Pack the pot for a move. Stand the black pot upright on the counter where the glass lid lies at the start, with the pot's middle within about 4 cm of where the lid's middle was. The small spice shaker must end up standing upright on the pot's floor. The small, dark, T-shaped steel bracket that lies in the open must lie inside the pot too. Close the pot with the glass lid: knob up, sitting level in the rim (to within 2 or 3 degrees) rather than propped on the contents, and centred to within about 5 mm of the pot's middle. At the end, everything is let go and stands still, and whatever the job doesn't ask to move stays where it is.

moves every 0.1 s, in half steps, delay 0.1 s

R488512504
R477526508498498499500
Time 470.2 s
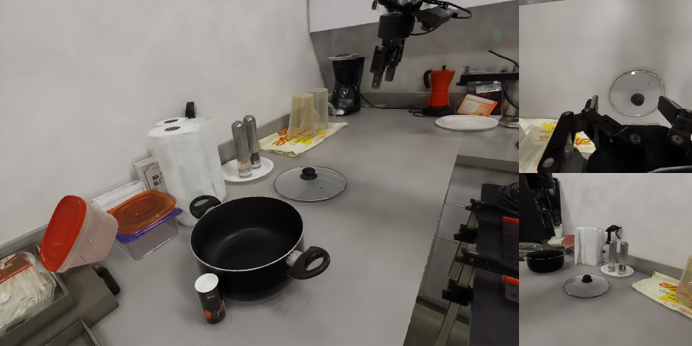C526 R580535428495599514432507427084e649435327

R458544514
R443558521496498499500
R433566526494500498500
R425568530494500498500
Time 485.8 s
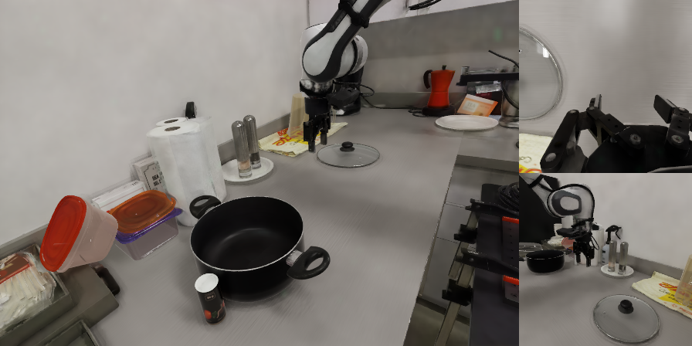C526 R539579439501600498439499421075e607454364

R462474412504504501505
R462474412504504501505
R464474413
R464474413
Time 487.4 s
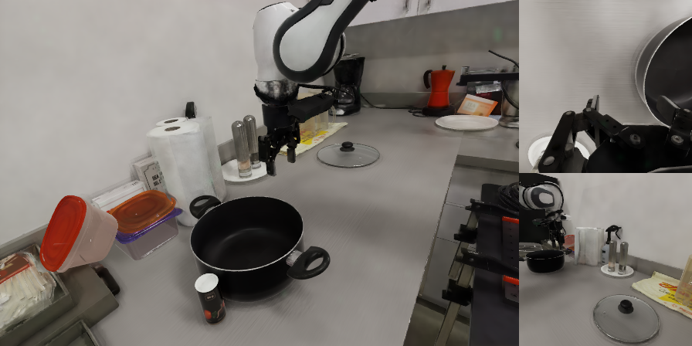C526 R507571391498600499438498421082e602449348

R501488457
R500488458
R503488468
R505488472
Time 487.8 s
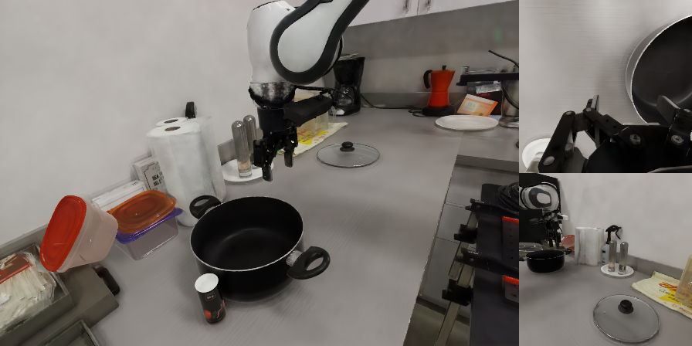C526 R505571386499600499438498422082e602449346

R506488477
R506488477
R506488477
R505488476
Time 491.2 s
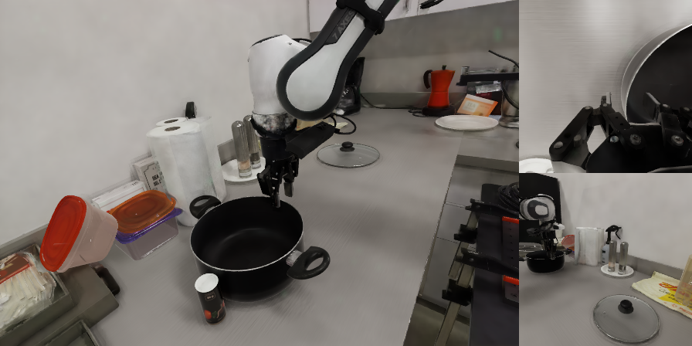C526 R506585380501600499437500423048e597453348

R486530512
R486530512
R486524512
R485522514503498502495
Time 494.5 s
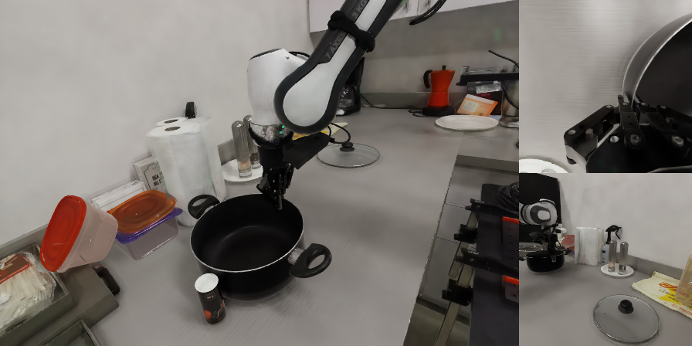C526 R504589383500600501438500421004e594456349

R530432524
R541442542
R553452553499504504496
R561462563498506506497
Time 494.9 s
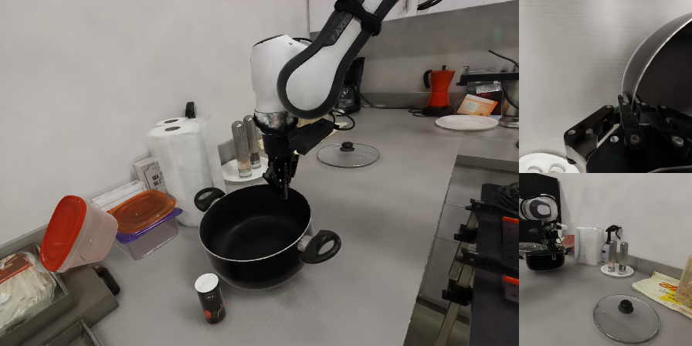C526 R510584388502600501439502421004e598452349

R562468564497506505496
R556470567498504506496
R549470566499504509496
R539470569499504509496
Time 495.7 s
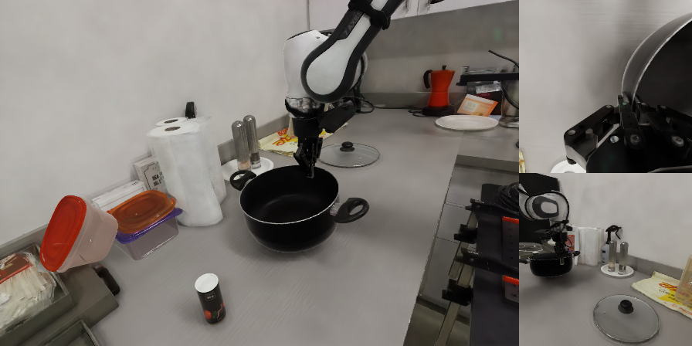C526 R529584409504600500439503421004e605450354

R519470584500504510496
R513470588500504510496
R509472590500504510497
R508476592499504509496
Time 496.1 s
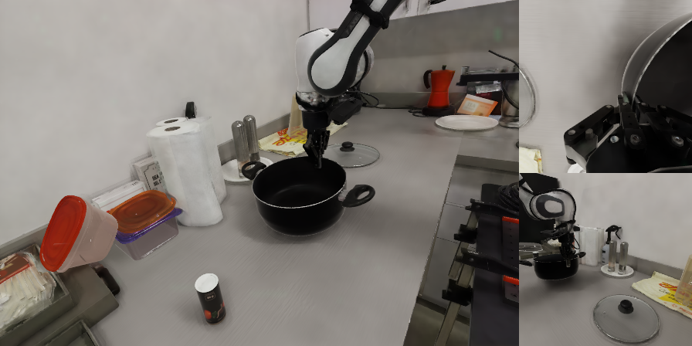C526 R537582422503600501439503421004e607450358

R509480595499504509496
R508484596497506508496
R509486597497506505496
R509486597497506505496
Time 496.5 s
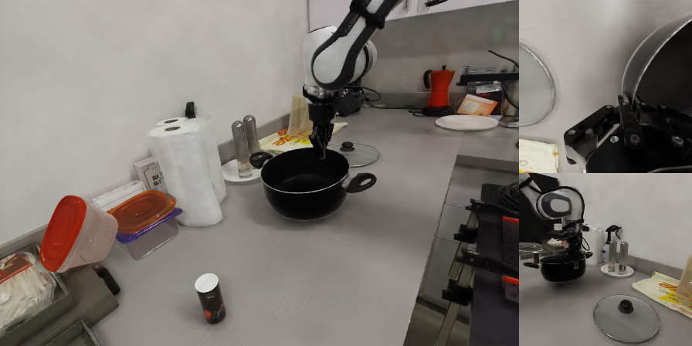C526 R542582434502600502439503421004e609451361

R509486597497504505496
R509486597497504505496
R509486597497504505496
R509486597497504508496
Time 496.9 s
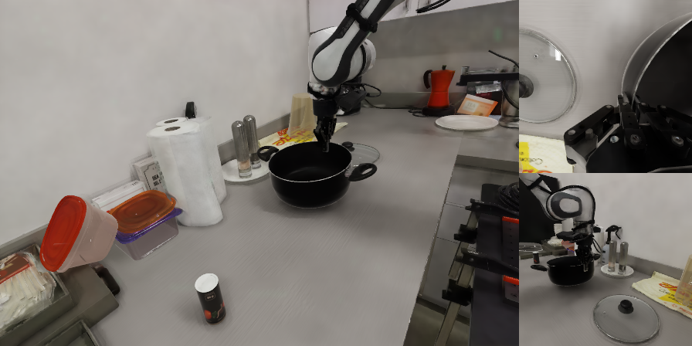C526 R548582447503600502439503421004e609454367

R508486599497504508496
R499486573495504507496
R496500564497506505496
R491510555497506505496
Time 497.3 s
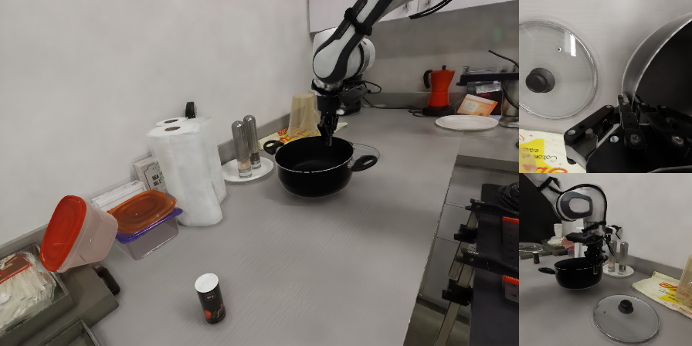C526 R553582459502600502439503421004e609458372

R486514547497504505496
R485520536495504507496
R481520526495504507496
R480518518497506508496
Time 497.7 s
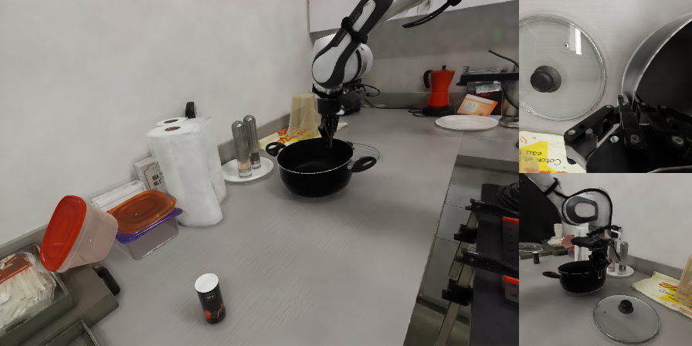C526 R554586463503600501439503421004e608461375

R477512515497506508496
R478512514500506507497
R478516514500506507497
R478516514500506507497
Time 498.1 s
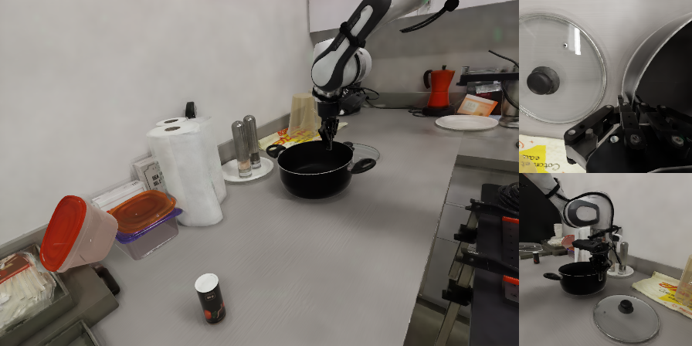C526 R554588464503600500439502421004e607463377

R478518514500506507497
R478520514500504507497
R479520512500504507497
R479520512500504507497
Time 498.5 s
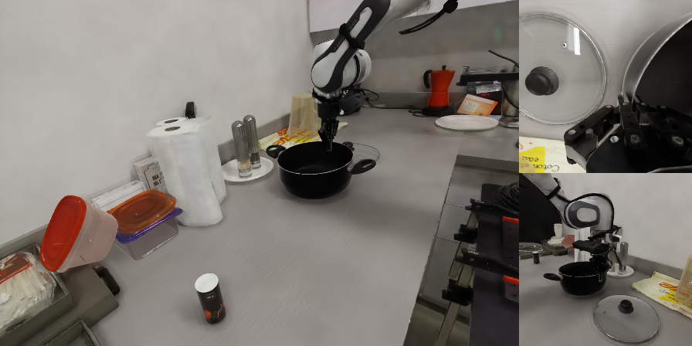C526 R554589464503600500439502421004e607464377

R479520512500506507497
R477518511501506506497
R477518511501506506497
R477518511501506506497
R477518511501506506497
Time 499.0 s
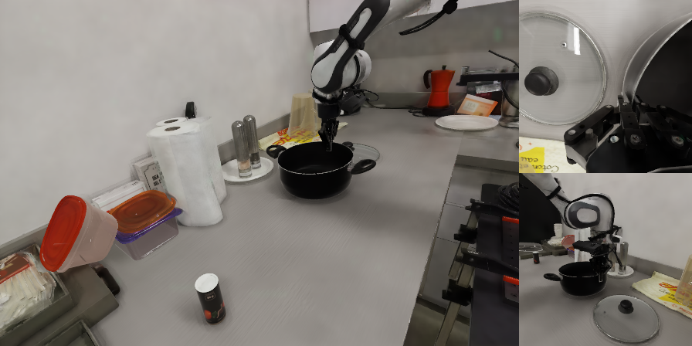C526 R554590464503600500439501421004e607464378

R479516509501506506497
R484512508501504506497
R491506506
R497500505
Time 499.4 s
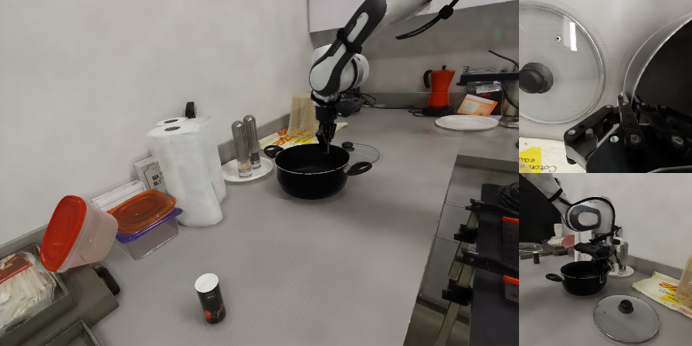C526 R552592465500600500439500421004e606466379

R500498503
hold
hold
hold
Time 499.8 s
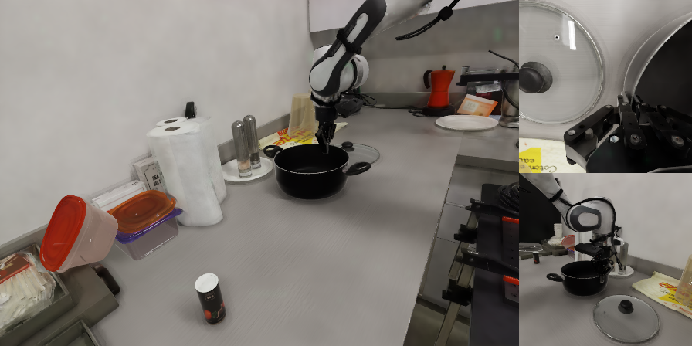C526 R552592465500600500438500421004e606466379

hold
hold
hold
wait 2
R501498498501500498538
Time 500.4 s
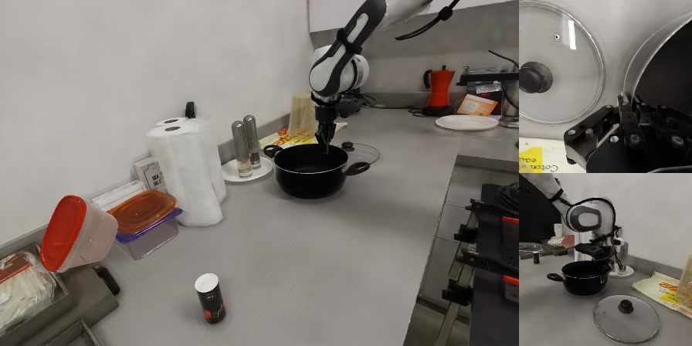C526 R551592466499600500437500422004e606466379

R501498498501500498538
R502500497498500499536
R506502492497498498526
R506502492497498498517
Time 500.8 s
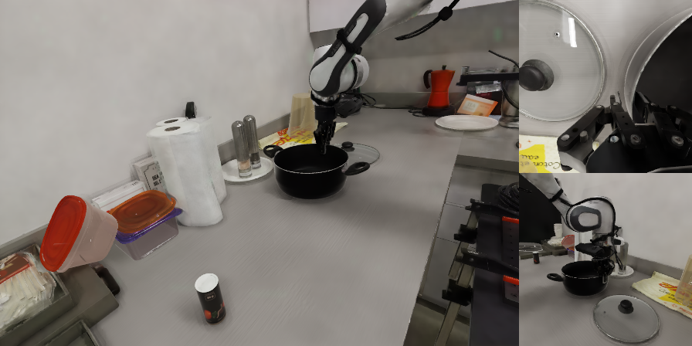C526 R551592467499600501437500423029e606466379

R506502492497498498508
R507482490
R506464492
R506434492
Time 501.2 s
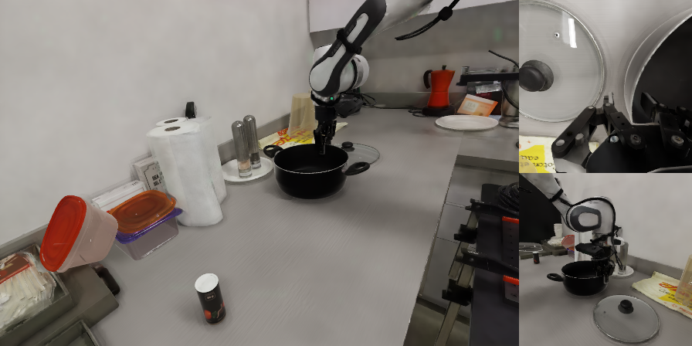C526 R551591466499600501437500423042e607466379

R505410493
R497398480
R490400466
R478424445
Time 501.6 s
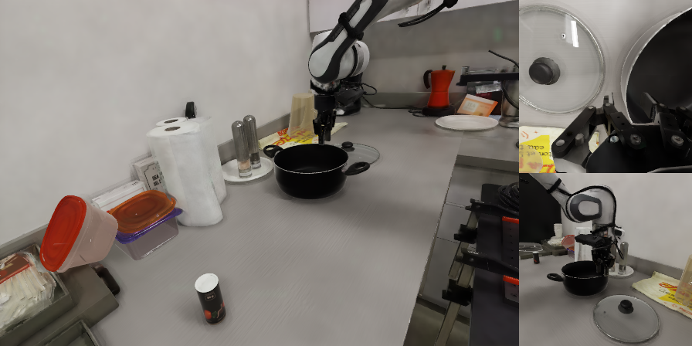C526 R550581466498600501437499423042e608462376

R470450425
R466476410499500494505
R465492404499500494505
R467498405501500496505
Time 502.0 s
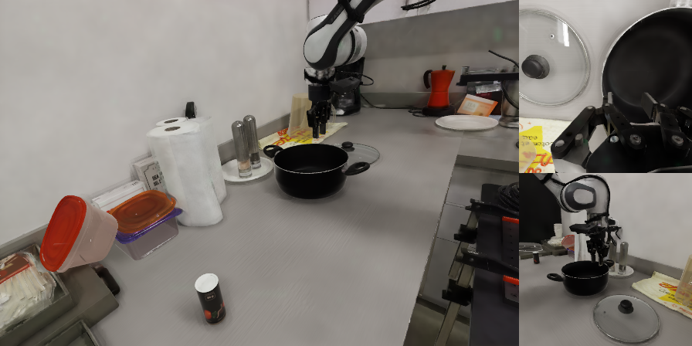C526 R543573457498600500437499422045e609457370

R468496411
R469494416
R468494418
R466494420
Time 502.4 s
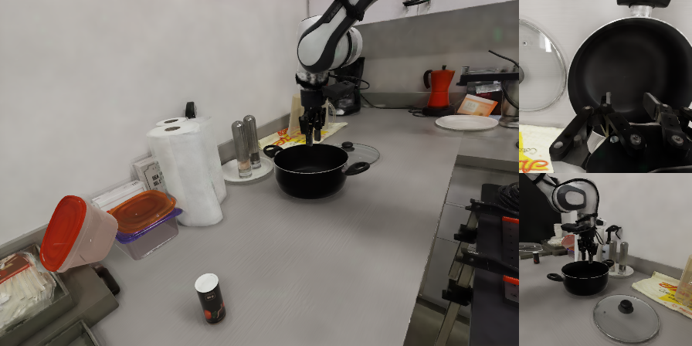C526 R536574443499600498437498422048e607454366

R465494418
R465494418506500499506
R464494420506500499506
R465494421506500499506
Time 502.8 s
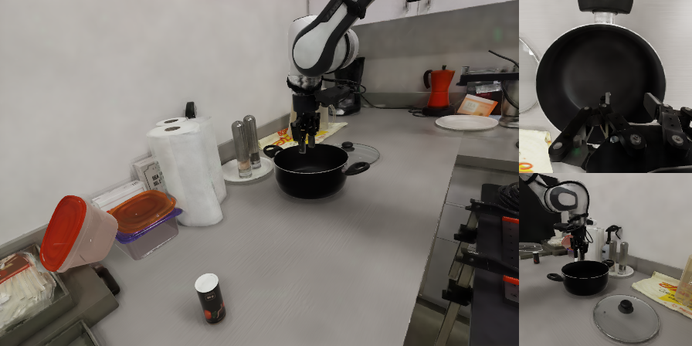C526 R528575429500600498437498422054e606452361

R464494423
R464494423
R464494423
R464496423
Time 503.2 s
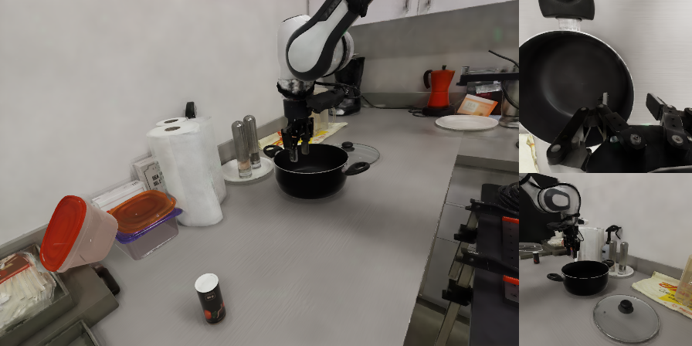C526 R521575418500600498437498422056e604452357

R463496425
R463496425504500501506
R460496425504500501506
R462494426504500501506
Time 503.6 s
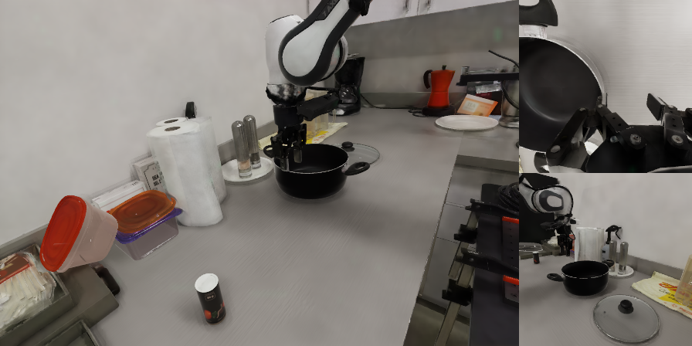C526 R514575406500600498437498422060e602451354

R460496425507500500500
R459496427507500500500
R459498427
R458500428
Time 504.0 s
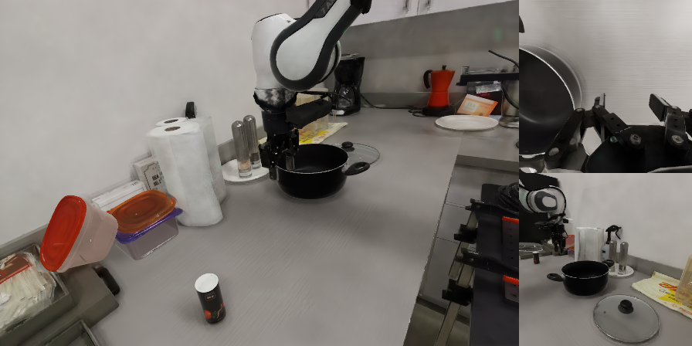C526 R507575393500600498437499422064e600451350

R457502430
R453502432504500501505
R448504431504500501505
R444506433504500501506
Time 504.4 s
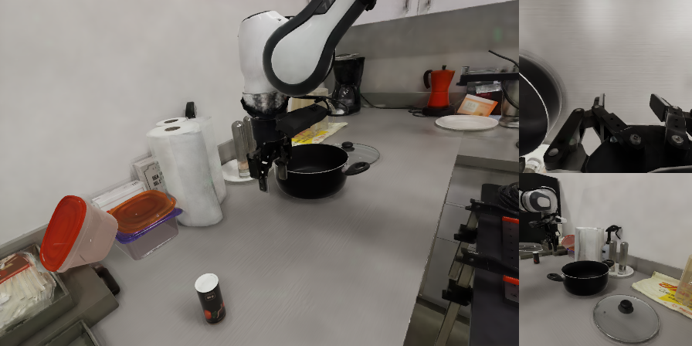C526 R501575380500600498437499422067e598451347

R443508432
R443508432
R443508432
R443508432
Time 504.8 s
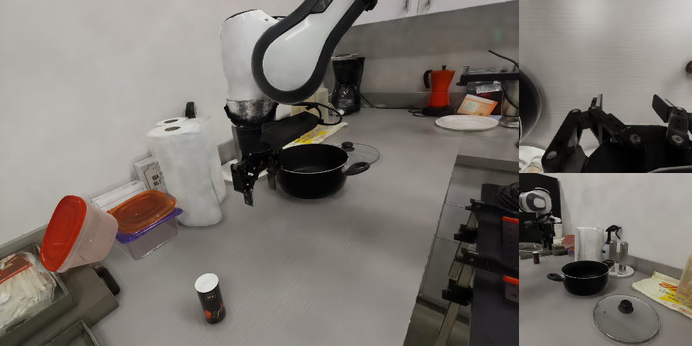C526 R494575368499600499437498422072e595453344

R443508432
R444506433504500498506
R445506432502500497506
R445506432503500495506
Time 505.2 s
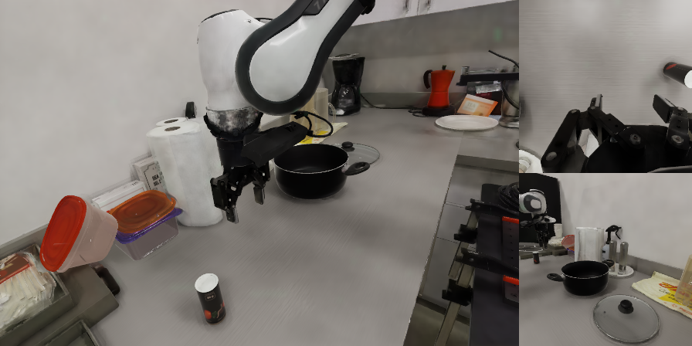C526 R486576356498600499437498422075e591455340

R445506432
R443508432
R445508436
R457508457
